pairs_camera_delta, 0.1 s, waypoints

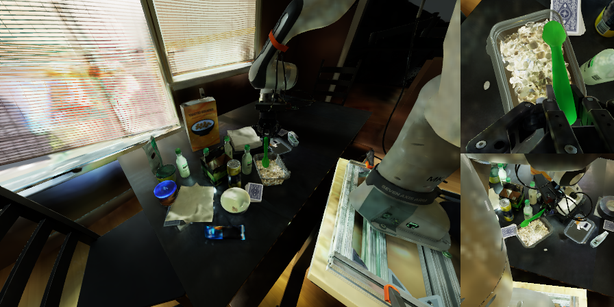R 170 -49 706, -2 98 19, -98 -5 16, 22. Camera 551, -5 -79 -61

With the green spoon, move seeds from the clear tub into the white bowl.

position x=+14 y=+4 z=+49 rotation rx=-7.7 ry=-8.1 rz=-6.6 grip=-20
